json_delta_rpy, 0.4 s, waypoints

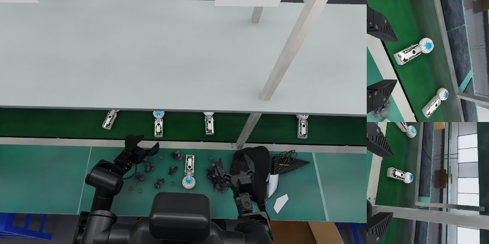R 378 -223 164, 95 18 -26, 18 -98 1, 108. L 447 172 109, 70 -31 -64, -40 -92 1, 80. Camera 38 -19 1224, 42 2 -91, 5 -100 0

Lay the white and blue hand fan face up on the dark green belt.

{"left": {"position": {"x": -39.9, "y": -83.0, "z": -5.1}, "rotation": {"roll": 5.5, "pitch": 11.9, "yaw": -1.3}}}
